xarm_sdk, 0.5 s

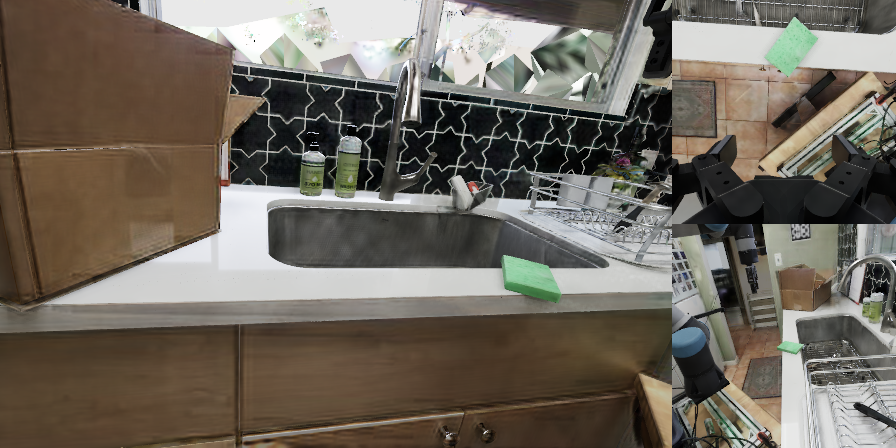R 327 2 314, 0 -1 -100, -66 -75 1, 85. Camera 427 519 241, 49 -81 -33, -83 -55 10
arm.set_servo_cartesian([326.9, 2.2, 313.7, 179.6, -0.4, -41.6])
arm.set_gripper_position(850)

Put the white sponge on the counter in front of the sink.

arm.set_servo_cartesian([356.1, -54.5, 296.5, 180.1, -3.8, -37.5])
